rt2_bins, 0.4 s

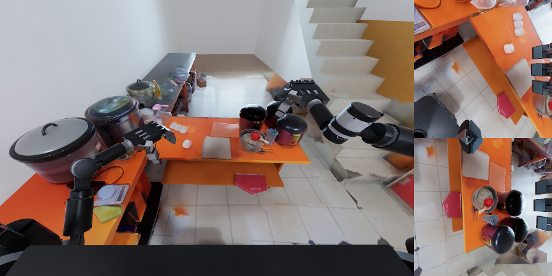R 651 -377 626, 16 5 -99, -72 69 -8, 114, tips -112 -40 144, -161 -173 131, -135 -195 131, -110 -215 122. L 520 236 457, -4 3 -100, 100 5 -4, 114, tips -112 41 144, -161 174 130, -136 197 130, -109 215 122. Base. Camera 37 1 986, 75 0 -66, 0 -100 0

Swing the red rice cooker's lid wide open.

0 128 128 104 127 128 128 0 128 128 128 128 128 128 128 128 128 128 128 128 128 128 106 128 128 128 0 128 128 128 128 128 128 128 128 128 128 128 128 128 128 128
